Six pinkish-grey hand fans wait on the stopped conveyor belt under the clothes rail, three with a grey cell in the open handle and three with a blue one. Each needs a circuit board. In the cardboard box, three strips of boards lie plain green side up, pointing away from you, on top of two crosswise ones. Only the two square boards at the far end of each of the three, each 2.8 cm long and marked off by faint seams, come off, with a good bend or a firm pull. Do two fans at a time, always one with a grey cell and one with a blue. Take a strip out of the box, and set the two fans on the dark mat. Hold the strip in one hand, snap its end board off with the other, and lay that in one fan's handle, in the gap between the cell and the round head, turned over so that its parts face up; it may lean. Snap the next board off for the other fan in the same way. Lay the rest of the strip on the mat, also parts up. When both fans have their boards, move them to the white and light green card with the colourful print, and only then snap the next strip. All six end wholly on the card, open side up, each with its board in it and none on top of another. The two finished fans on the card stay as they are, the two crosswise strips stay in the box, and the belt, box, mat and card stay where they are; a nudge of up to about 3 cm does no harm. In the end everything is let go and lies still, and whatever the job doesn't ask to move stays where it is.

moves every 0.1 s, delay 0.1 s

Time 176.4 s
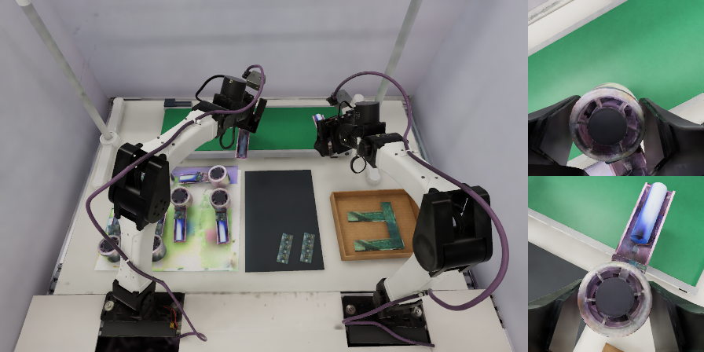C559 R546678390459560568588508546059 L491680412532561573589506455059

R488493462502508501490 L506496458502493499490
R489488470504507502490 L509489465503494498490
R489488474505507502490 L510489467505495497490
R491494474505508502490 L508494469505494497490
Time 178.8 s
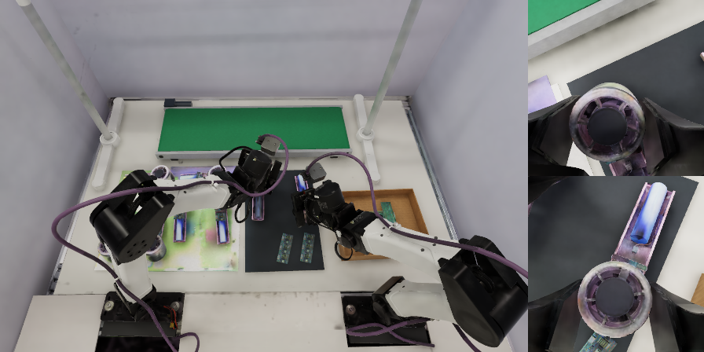C559 R530700349464562569591506542059 L501701374527560575592506462059

R500501507504505502490 L495508497
R501500507503505502490 L495508497
R500497507503505502490 L494509496
R500496508504505503490 L494509496
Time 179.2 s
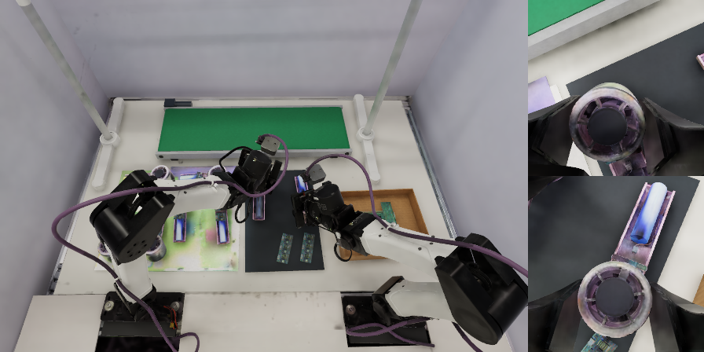C559 R530702348464562570591506542059 L501700374528559576592505462059

R500496508504505503490 L494509496
R500496507504505502490 L495508496
R501497506503504502490 L498503498
R501498504502503501490 L500501500
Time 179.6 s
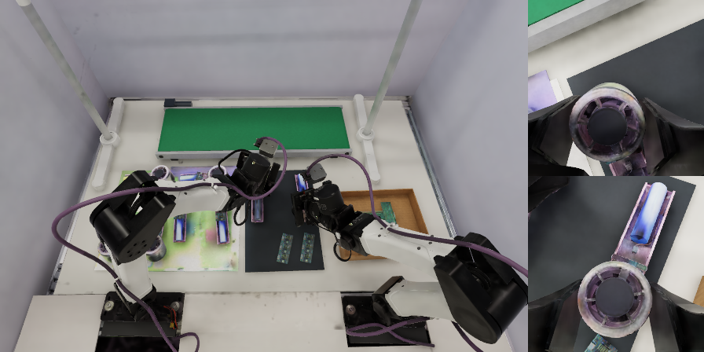C559 R530701350464560572591506540059 L499703373526560576593506464059

R501499502
hold
hold
hold
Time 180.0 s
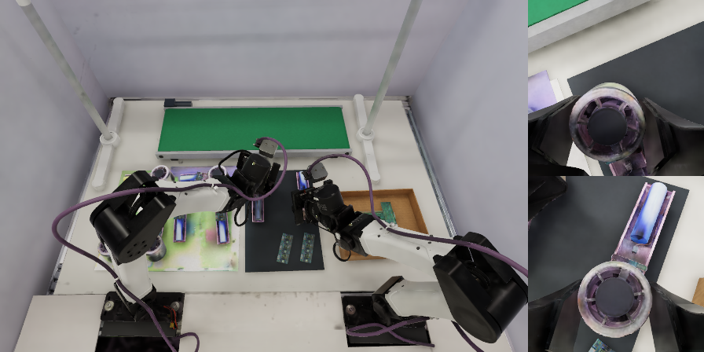C559 R530700351466558574592506538059 L500702373526559577593506464059

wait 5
R500504499 L500504499
R500506499 L500507499
R500509499 L500509499
R499509500 L500510500
R498504502501500501517 L500506500501501500517
